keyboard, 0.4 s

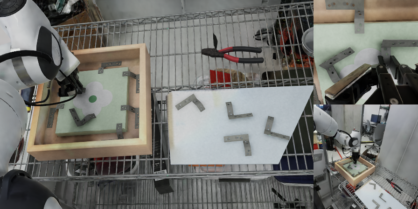R -357 797 482, 0 100 2, 0 -2 100, 15. Camera 866, -14 88 45, 99 16 0

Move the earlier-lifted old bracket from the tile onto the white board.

> r10 x15
